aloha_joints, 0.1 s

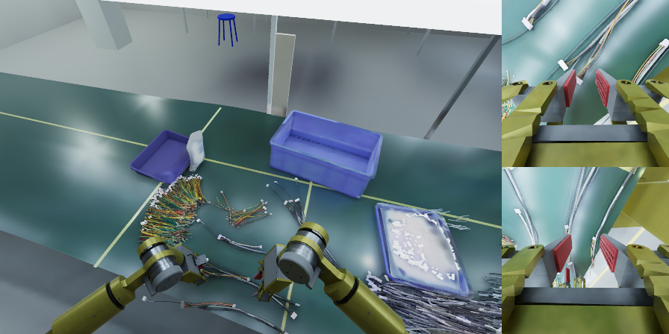R joints -93 110 -146 98 -5 -97 -33, 301 -19 142, 2 31 -95, -100 5 0, 42. L joints -87 -90 142 -98 5 82 12, 373 174 61, 19 -16 -97, -89 -44 -10, 30. Torso joints 402. Base. Camera 61 -1 928, 69 0 -73, 0 -100 -1
[-1.524, -1.567, 2.485, -1.719, 0.087, 1.435, 0.216, 0.36, -1.632, 1.920, -2.555, 1.709, -0.081, -1.693, -0.573, 0.51, 0.402, 0.000, 0.000, 0.000]

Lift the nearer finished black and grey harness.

[-1.557, -1.564, 2.625, -1.706, 0.024, 1.581, 0.356, 0.39, -1.632, 1.920, -2.555, 1.709, -0.081, -1.693, -0.573, 0.54, 0.402, 0.000, 0.000, 0.000]
